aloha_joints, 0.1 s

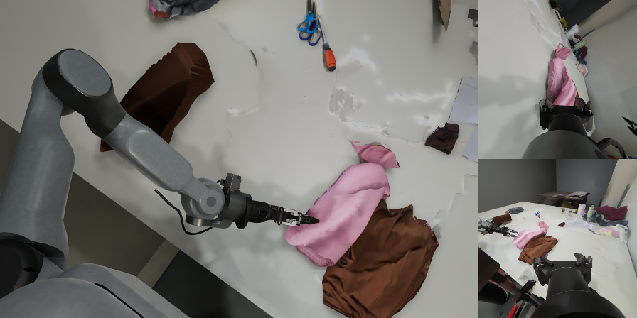R joints 54 -41 -66 94 37 -25 -78, 297 -578 266, 70 39 -60, 48 -87 0, 89. L joints 157 54 -77 -112 -149 -27 6, 418 -88 88, 49 -76 -43, -7 -52 85, 76. Camera 148 -59 985, 32 21 -92, 56 -83 0
[2.737, 0.949, -1.338, -1.947, -2.603, -0.477, 0.112, 0.85, 0.947, -0.723, -1.157, 1.635, 0.645, -0.441, -1.369, 1.00]

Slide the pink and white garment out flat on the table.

[2.739, 0.963, -1.347, -1.934, -2.612, -0.473, 0.108, 0.86, 0.947, -0.723, -1.157, 1.635, 0.645, -0.441, -1.369, 1.00]
